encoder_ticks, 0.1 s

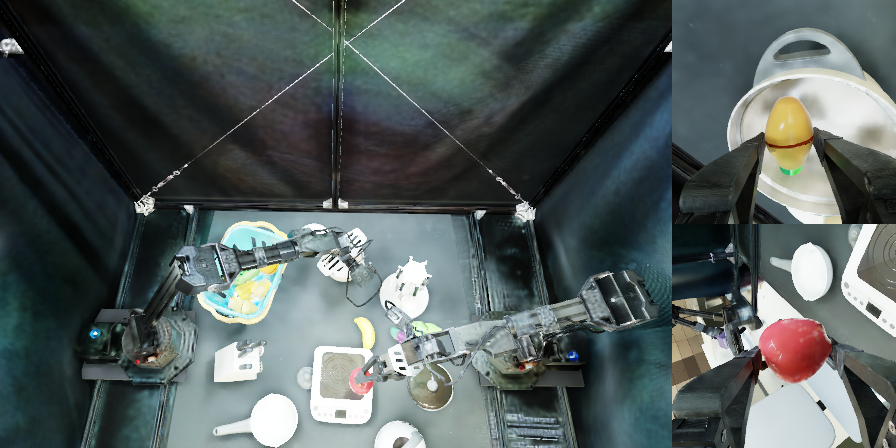R joints 12 -23 39 7 16 83, -108 -69 234, -22 81 -55, 14 -53 -84, 53. L joints 24 36 -15 7 52 69, 254 -39 40, 19 -23 -95, -62 72 -30, 36. Camera -233 3 1240, 44 0 -90, 1 -100 1
2187,1790,2495,2127,2226,2989,53,2316,2459,1877,2127,2636,2833,36

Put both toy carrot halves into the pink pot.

2187,1790,2495,2127,2226,2989,43,2318,2465,1877,2121,2633,2838,51
